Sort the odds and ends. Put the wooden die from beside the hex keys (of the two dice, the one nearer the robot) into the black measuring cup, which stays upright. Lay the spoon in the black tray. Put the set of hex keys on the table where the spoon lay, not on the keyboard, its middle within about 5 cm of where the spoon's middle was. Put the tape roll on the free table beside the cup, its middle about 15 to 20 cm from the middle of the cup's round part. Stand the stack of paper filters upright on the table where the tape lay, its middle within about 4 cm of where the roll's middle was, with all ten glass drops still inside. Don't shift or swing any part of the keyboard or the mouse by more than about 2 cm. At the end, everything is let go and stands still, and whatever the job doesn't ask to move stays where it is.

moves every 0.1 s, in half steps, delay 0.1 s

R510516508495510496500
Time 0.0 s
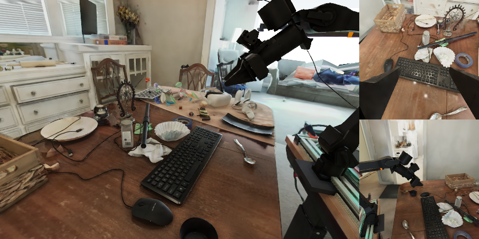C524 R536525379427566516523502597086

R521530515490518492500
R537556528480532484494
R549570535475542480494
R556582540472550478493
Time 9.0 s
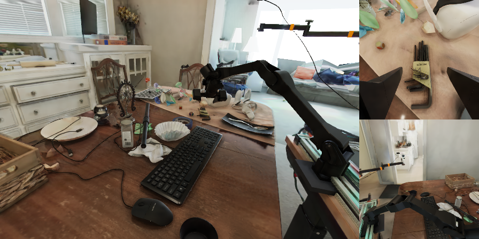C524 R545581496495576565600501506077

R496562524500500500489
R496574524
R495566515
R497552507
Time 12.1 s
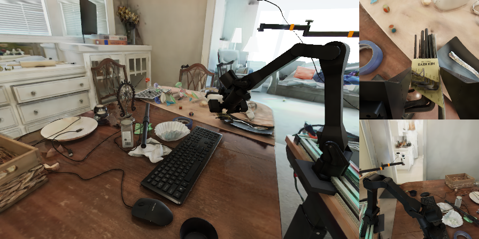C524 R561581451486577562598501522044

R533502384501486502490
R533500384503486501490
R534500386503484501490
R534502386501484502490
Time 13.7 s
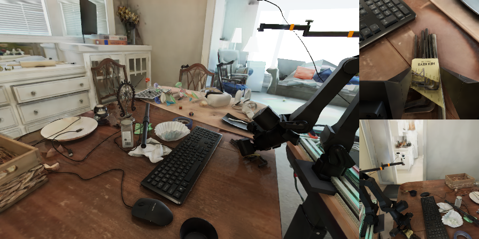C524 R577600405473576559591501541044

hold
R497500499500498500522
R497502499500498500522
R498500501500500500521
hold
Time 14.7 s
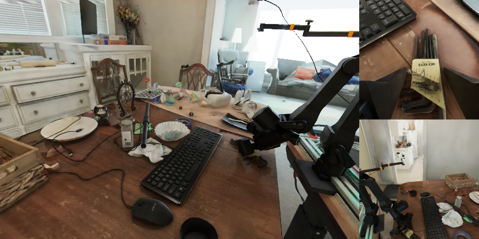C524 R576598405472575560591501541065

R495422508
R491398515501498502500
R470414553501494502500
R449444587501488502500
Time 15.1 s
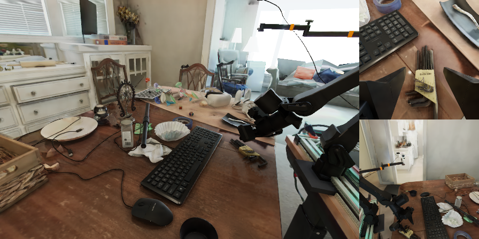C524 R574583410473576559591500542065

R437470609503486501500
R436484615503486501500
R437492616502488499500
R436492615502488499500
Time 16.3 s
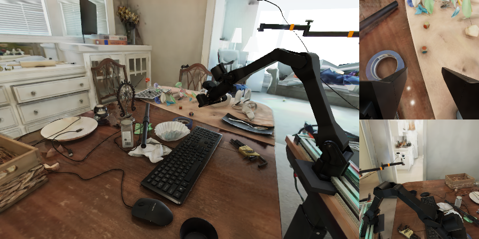C524 R534579478457574552576499564059

R462512567
R474512545
R487510520
R496504505
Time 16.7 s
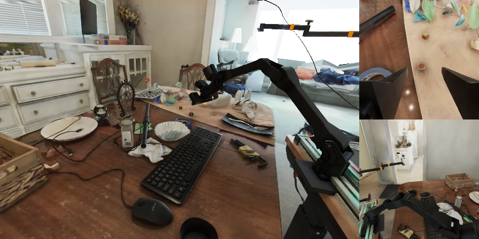C524 R529581489457574551576500565059

hold
hold
hold
hold
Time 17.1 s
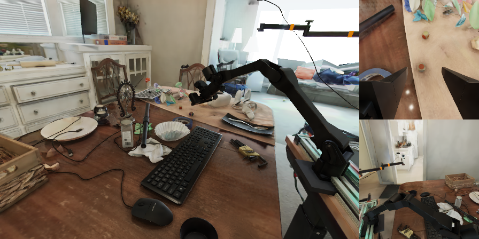C524 R529582488457574551576500565059

R493514507501496502491
R484530512500492500491
R475550521500490500490
R473562524500490500500
R478556521500494500493
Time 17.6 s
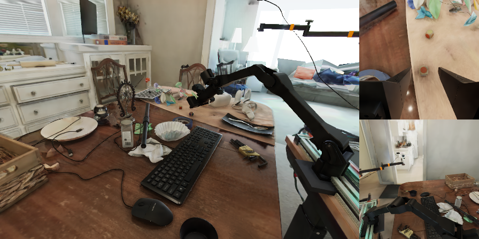C524 R524591492453574549572500569038

R485546514
R493528507
R498522504
R498512501500500500462
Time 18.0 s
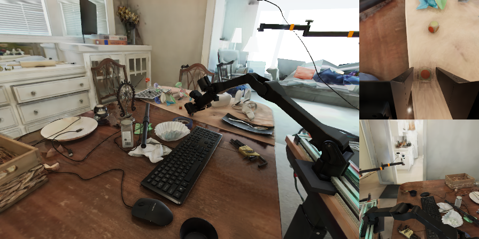C524 R523598493453574548571500570038

R500506500500500500462
R501498502502500499477
R500500500500500500485
R501500502500500500485
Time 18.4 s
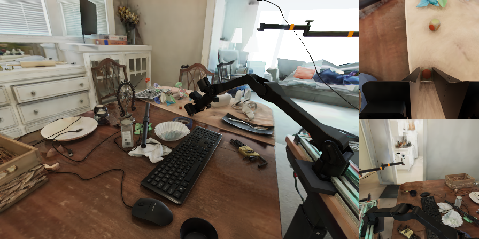C524 R523599493453574548571500570016

R500500500500500500485
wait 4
R502478496
R505452492
R506418472500496500490
R510402456499494498490
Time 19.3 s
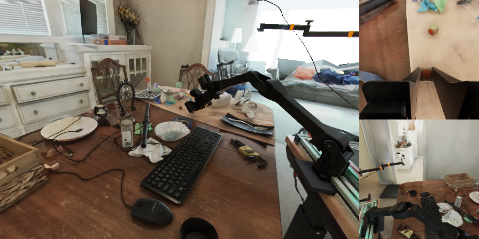C524 R524590491453574547571500571016

R503428415497488492490
R497462381498484489490
R490492362497480488490
R492500362496480486490
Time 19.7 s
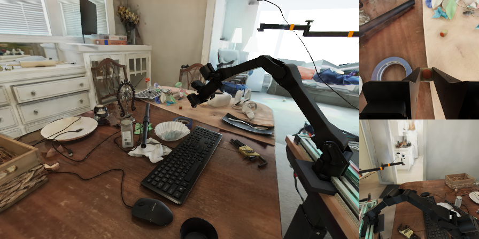C524 R523580467453579540561497579016

R491500363496478486490
R491502363496478486490
R494502364496480486490
R494502364496480486490
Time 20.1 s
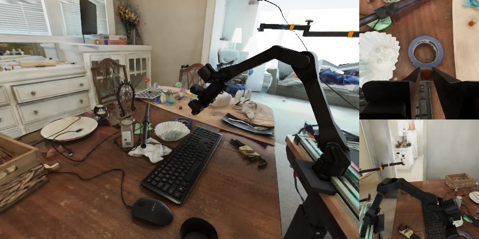C524 R522579443455584531550494587016

R492502362496480486490
R492502362496480486490
R492500362495478489490
R492500365495478489490
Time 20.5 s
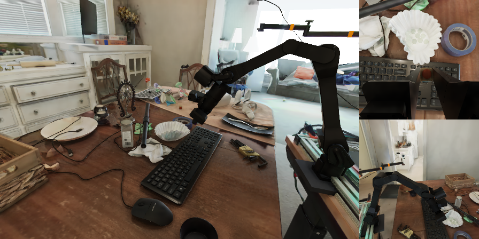C524 R521579415459588523535492593016

R494502364496480486490
R494502364496480486490
R492502362496480486490
R494502364496480486490
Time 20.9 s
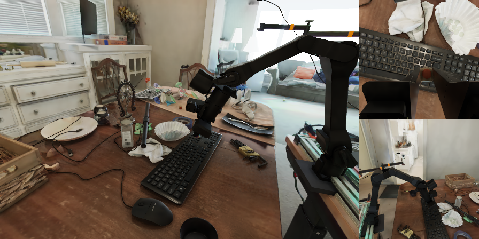C524 R519579387465593514520493598016

R492500365496480486490
R491502363496480486490
R492504365496480486490
R494502364495480489490
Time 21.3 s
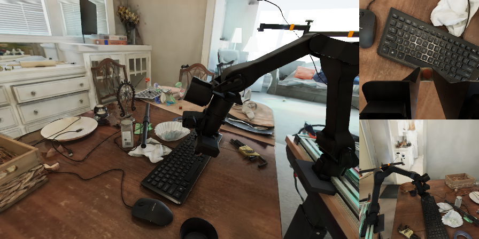C524 R518579356474596507503494600016

R492502365494480487490
R492502365496480486490
R492502362496478486490
R494502364496478486490
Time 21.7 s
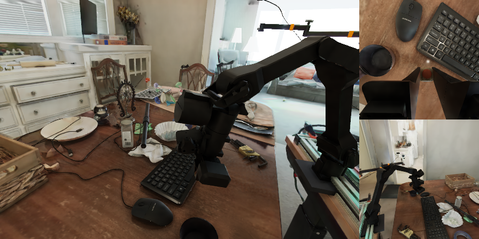C524 R517580332481598502490496599016

R493508374495482489490
R494514387495484489490
R495526429497490492490
R497532466498494497490
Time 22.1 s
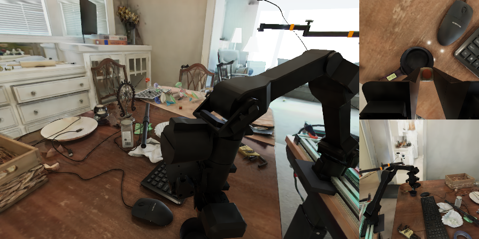C524 R516583310489599497479500598016

R499522491
R498508497
hold
hold
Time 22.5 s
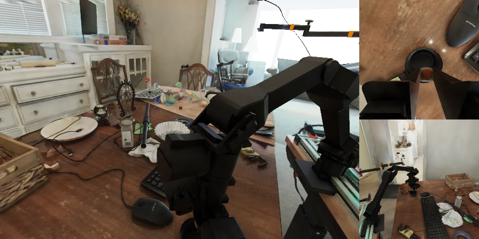C524 R515586310489599497479500598016

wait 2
R500516500
R497534499
R500550500
R500554500
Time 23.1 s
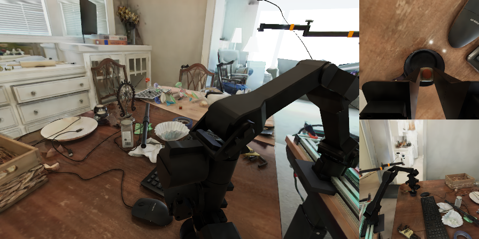C524 R515592310489599497479500598016

R500546500
R497534499
R500516500
R500506500
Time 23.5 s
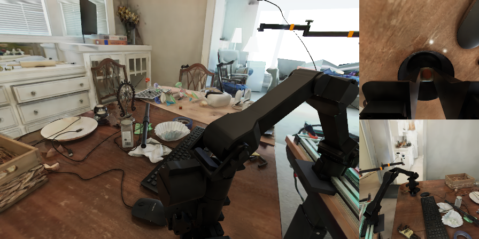C524 R515599310489599497479500598016

R500498500
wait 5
R500500500500500500515
R500504500502500499515
R500502500500500500514
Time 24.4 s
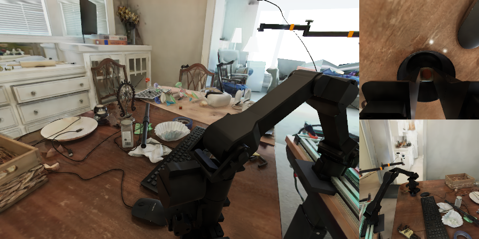C524 R515599310489599497479500598032

hold
hold
hold
hold
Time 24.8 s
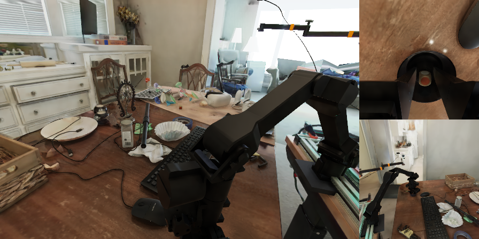C524 R515598310489599497479500598030

hold
R500478500
R500454500
R501420516501504502500
R504402533501508502500
R505426578502518506500
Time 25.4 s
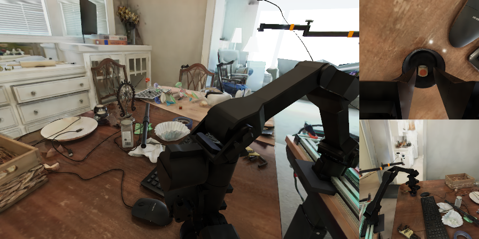C524 R515585312489599498481500598030

R508460616504526509500
R510490634505532508506
R510494634504532509506
R508496635504532509506
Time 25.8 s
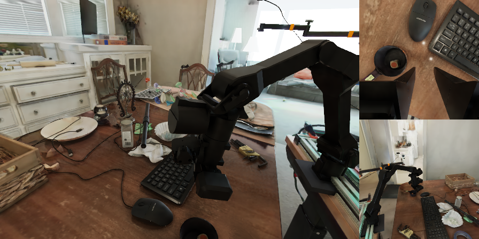C524 R517580337482598503501497600036

R506496636504530509500
R508496635504530509505
R508498635504530509505
R509498637504532509505
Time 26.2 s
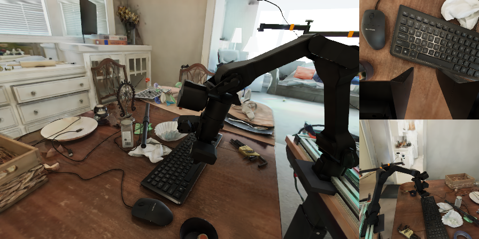C524 R518579364477597510523496597040

R509496637504532509500
R508498635504530509505
R508496635504530509500
R508496635504532509506
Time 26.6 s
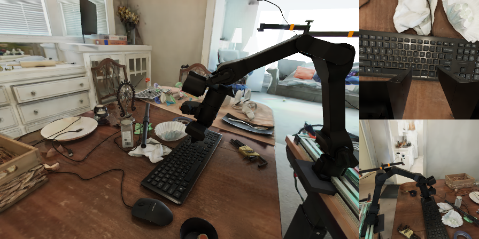C524 R519578395473595519546496589045

R508496635504532509500
R508498635504530509505
R508496635504530509500
R508496635504530509505
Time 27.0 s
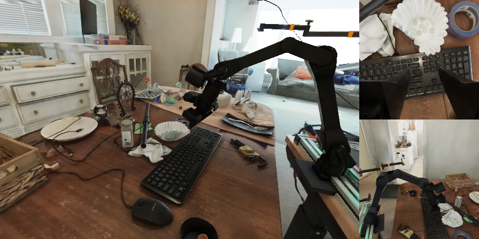C524 R521578419472593526562497578049

R507496633504532509500
R507500633504530509505
R508502635504528509500
R508508623502520506500
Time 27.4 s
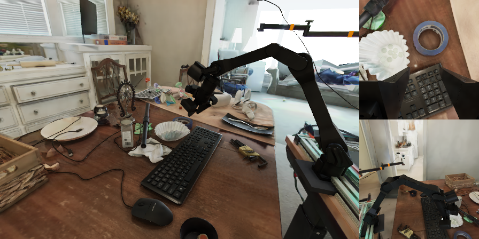C524 R522578449473590535579499562053

R506514610502512503500
R505516578
R502512551
R500506522
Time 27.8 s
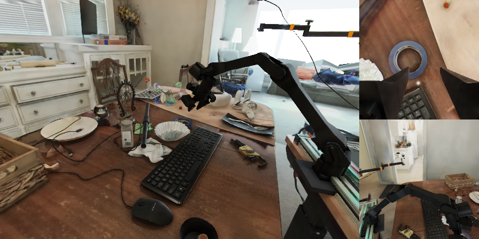C524 R523581463473589537581500559053

R500500507
hold
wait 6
R494520509502490499496
R486538516503478501500
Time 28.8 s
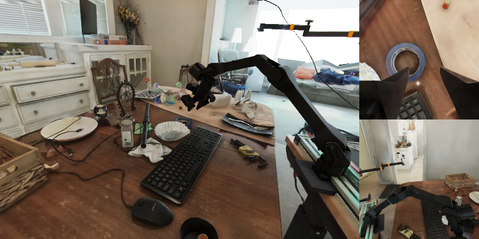C524 R522584465472589536578500563050

R476566525504470502489
R472580534504470502500
R473564529503480501494
R480544517503492501500
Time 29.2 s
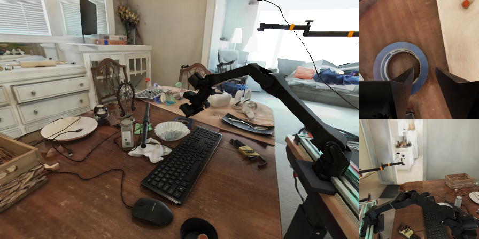C524 R518597470465588531566500575041

R489516509501500502460
R498508504500500500460
R498500501500500500475
R501500502500500500487
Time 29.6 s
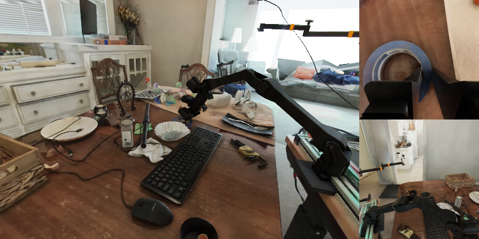C524 R517599471464588532566500575013

R499498503500500500487
R498498501500500500487
hold
hold
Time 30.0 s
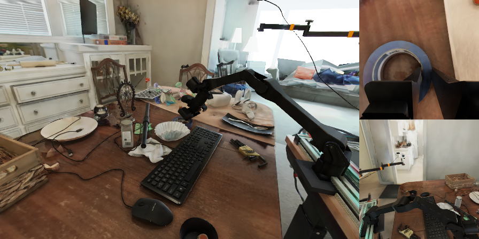C524 R517599471465588532566500575013

R507480496
R509458492
R512428492503500501490
R511412491504500502490
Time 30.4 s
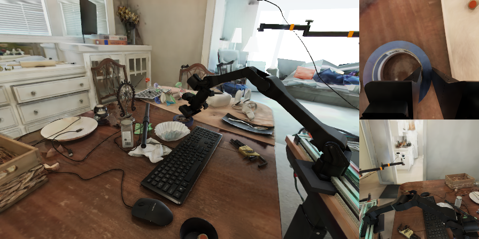C524 R518590469464588532566500575013

R515418464502500503490
R517428437502498503490
R520466402
R525494384500496500490
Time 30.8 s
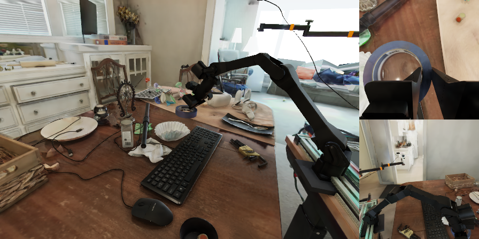C524 R521577458462587533565500576013

R526508374498494501490
R527506376497494499490
R527504376498496501490
R527508376499496498490
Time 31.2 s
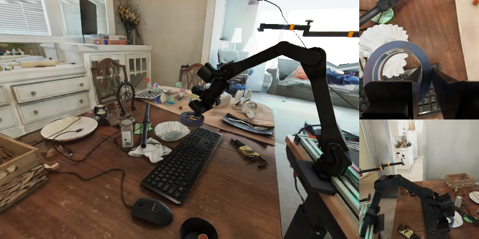C524 R527578432461587530562500578013

R527506376499494498490
R527506376
R527506376498496501490
R526506377498496501490
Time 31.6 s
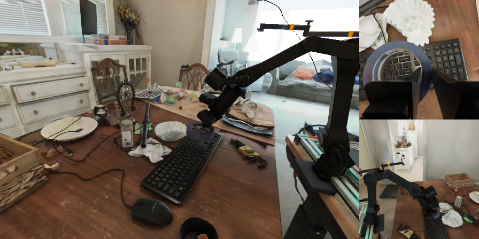C524 R533579407461588529559500581013

R524506375497494499490
R526504377498494501490
R527506376498496501490
R527506376497496499490
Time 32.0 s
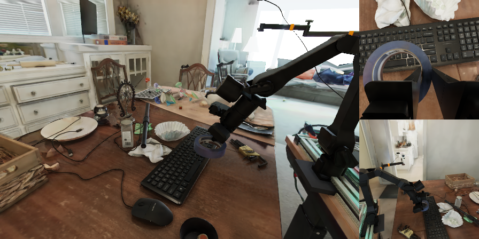C524 R538580382460588526556501583013

R524514378497496499490
R526524381499496498490
R518554420
R509580459500498500490
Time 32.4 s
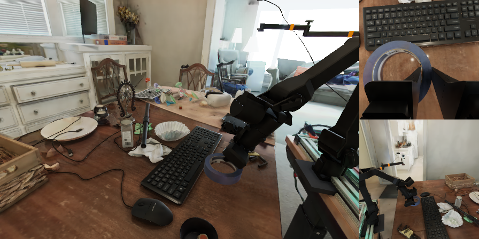C524 R544585360460588525554500584013

R502574489
R498552497
R497536499
R500530500
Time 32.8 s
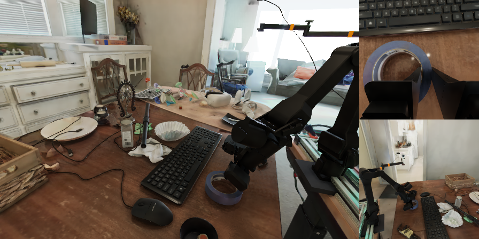C524 R544598359460588525553500585013

R500516500
R500504500
hold
hold
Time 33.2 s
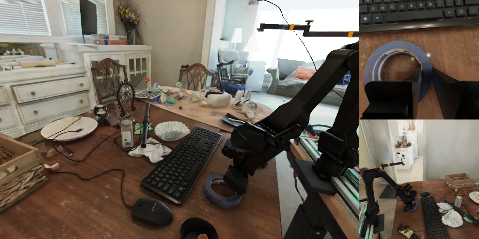C524 R544599359460588525553500585013

hold
R500504500499500498524
R498502501500502500524
R500502500500502500521
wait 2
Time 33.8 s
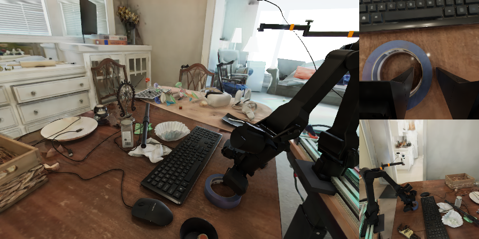C524 R544600358460588525553500585036

hold
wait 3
R502480499
R508460497
R509428496
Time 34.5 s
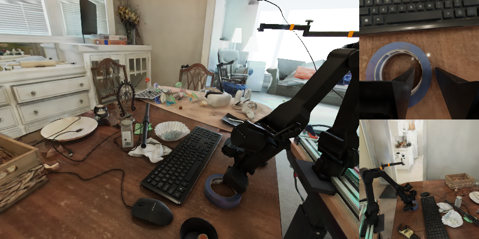C524 R544596358460588525554500584036

R511408495500498500500
R487410528504484495500
R462424560508472490500
R440454584510462486505
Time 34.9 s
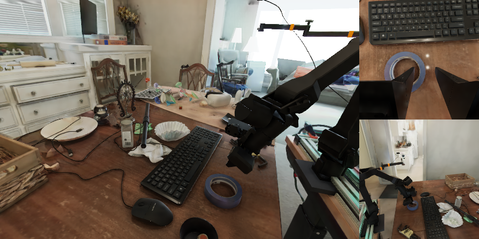C524 R541579364460589523545497589036

R430480590510460486505
R426494600512460485507
R428492599512460485500
R427490597512458485506
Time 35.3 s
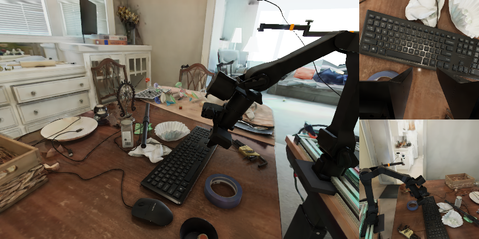C524 R527576383463591518519488598043

R427492597512458485500
R427496597510462486505
R427496597509466487500
R435502587506476491500
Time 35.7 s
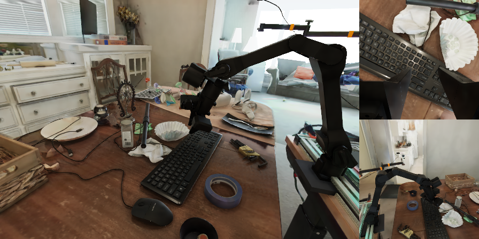C524 R511575402467593515491481598047

R444504579506486494500
R459506555502494496500
R472506537
R488504515
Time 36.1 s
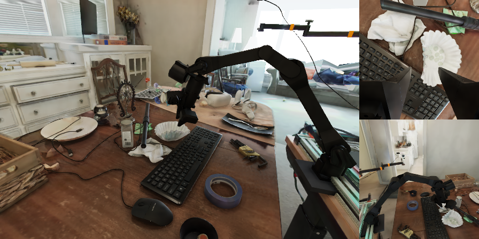C524 R502576414469594514483480597047

R496502505
hold
hold
hold
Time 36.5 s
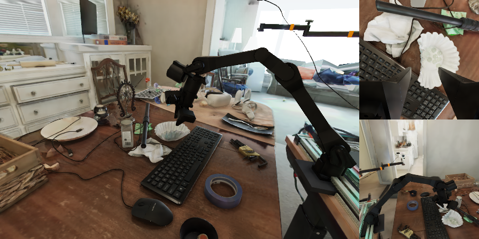C524 R502576415469594514484480597047

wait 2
R495522503500498500495
R487542506500498500495
R479566509500496500487
R476576511500498500494
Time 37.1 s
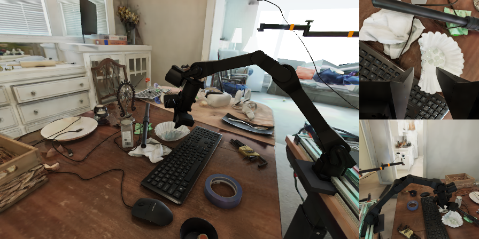C524 R500584416469594514482480596038

R479562509500498500492
R484544505
R491518504501500502468
R497508502500500500471
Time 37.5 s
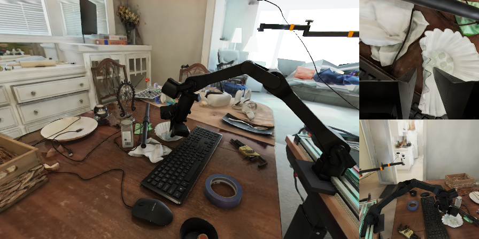C524 R497594417468594513481480596014

R499502503500500500486
hold
hold
hold
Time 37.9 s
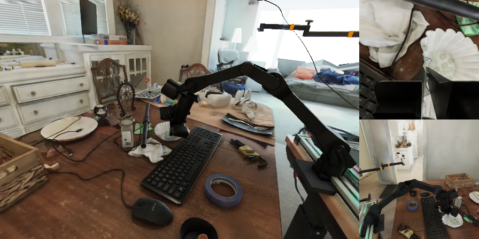C524 R497594417468594513481481596001

hold
R503482501
R502458503
R515458531503492501499
R527468554503484501499
